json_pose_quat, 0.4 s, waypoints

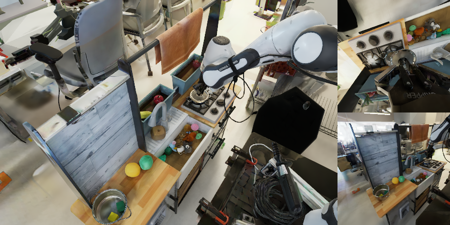R 666 -338 144, 20 -6 -98, 24 97 -1, 16. Camera 272 441 933, 41 -53 -74, -79 -61 0
{"arm": {"position": [0.666, -0.338, 0.144], "rotation": [0.103, 0.119, 0.987, -0.018], "gripper": 0.016}}

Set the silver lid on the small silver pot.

{"arm": {"position": [0.691, -0.383, 0.112], "rotation": [0.107, 0.125, 0.986, -0.012], "gripper": 0.000}}
